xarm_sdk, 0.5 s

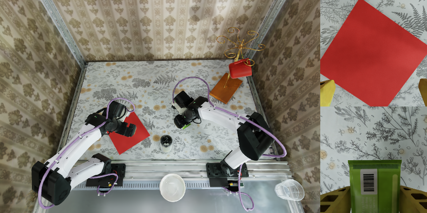R 243 -95 73, 18 16 -97, 58 -81 -3, 48. L 199 215 108, 34 -13 -93, -36 -93 0, 93. Camera -160 6 933, 50 2 -87, 0 -100 -2
right.set_servo_cartesian([242.6, -95.1, 73.0, -178.5, -13.9, 35.1])
right.set_gripper_position(437)
left.set_servo_cartesian([198.7, 214.9, 108.3, 179.9, -21.2, -20.9])
left.set_gripper_position(850)

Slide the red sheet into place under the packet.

right.set_servo_cartesian([237.9, -173.5, 108.8, -180.1, -19.0, 25.9])
right.set_gripper_position(413)
left.set_servo_cartesian([208.7, 227.5, 99.8, 179.7, -19.3, -20.1])
